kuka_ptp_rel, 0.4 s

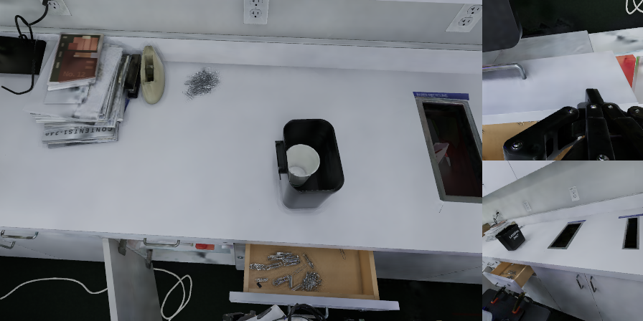R joints 60 9 1 -149 -47 156 113, 229 370 -24, 28 -8 -96, 19 98 -2, 0. Camera 227 397 792, 45 0 -89, 1 -100 0

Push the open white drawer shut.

PTP_REL {A1 3.50, A2 8.87, A3 -4.06, A4 4.30, A5 -13.63, A6 2.28, A7 14.01}
